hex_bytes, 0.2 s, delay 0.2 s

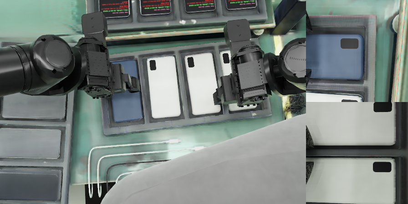R 185 900 177, 1 100 2, 99 -1 12, 20. L -82 902 199, 14 99 4, 98 -14 12, 55. Camera 929, 0 98 19, 100 0 0

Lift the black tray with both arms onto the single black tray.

7B972E7FD80B980800B1D81F8A97AE82E839802BE0
